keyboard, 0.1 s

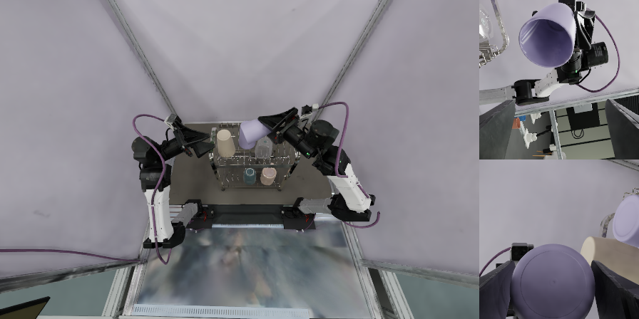R 75 399 378, -61 -2 79, 24 95 20, 67. L -124 407 312, 88 -10 47, -1 -98 -20, 78. Camera 960, -3 87 50, 100 3 0

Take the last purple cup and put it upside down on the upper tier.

R> d10 r6 w6 i4 q2 l3 x41 L> a1 z13
